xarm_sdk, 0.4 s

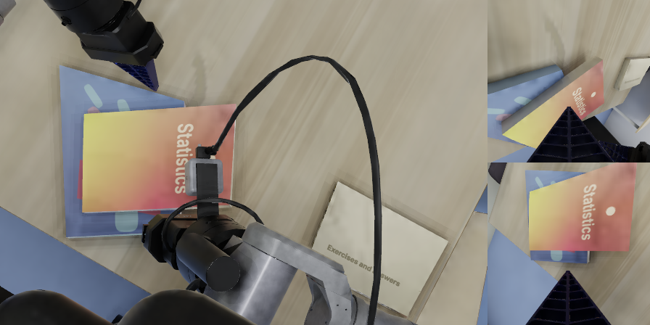R 204 126 130, 14 52 -84, 48 -78 -40, 0. L 362 249 116, -10 -52 -85, 18 -85 50, 0. Camera 159 -9 1161, 16 9 -98, 49 -87 0
right.set_servo_cartesian([204.3, 125.8, 130.4, -154.9, -21.2, 22.2])
right.set_gripper_position(0)
left.set_servo_cartesian([361.8, 248.6, 116.3, 149.5, 10.4, 5.7])
left.set_gripper_position(0)

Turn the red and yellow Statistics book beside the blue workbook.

right.set_servo_cartesian([200.9, 136.1, 121.3, -155.3, -21.2, 22.8])
left.set_servo_cartesian([363.4, 254.6, 114.8, 149.8, 11.6, 6.4])
